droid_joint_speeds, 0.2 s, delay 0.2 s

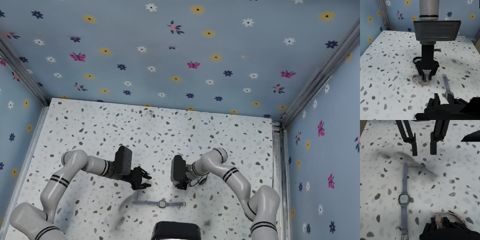R joints 58 113 -117 -47 -111 -68 122, 344 2 33, -6 37 -93, 100 1 -6, 22. L joints -28 -84 110 72 79 74 -101, 317 123 135, -1 -69 -72, -100 -4 5, 24. Camera 39 3 1305, 43 1 -90, 5 -100 2

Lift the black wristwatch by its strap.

[0.02, -0.32, 0.00, -0.51, 0.13, -0.26, 0.31, 0.64, 0.00, 0.00, 0.00, 0.00, 0.00, 0.00, 0.00, 0.63]
